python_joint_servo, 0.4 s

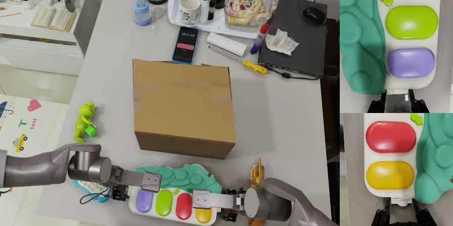R joints 104 66 -130 -131 37 45 33, 261 -175 27, 3 21 -98, 100 1 3, 38. L joints -106 49 130 -126 -59 48 -23, 268 128 27, -5 -20 -98, -100 1 5, 38. Camera 161 -24 927, 39 6 -92, 14 -99 0
right.servo_j([1.807, 1.146, -2.270, -2.288, 0.644, 0.791, 0.569])
right.gripper.move(0.038)
left.servo_j([-1.853, 0.858, 2.263, -2.205, -1.031, 0.832, -0.405])
left.gripper.move(0.038)

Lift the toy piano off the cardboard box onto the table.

right.servo_j([1.836, 1.192, -2.289, -2.293, 0.599, 0.773, 0.610])
right.gripper.move(0.070)
left.servo_j([-1.888, 0.906, 2.291, -2.211, -0.982, 0.803, -0.458])
left.gripper.move(0.070)
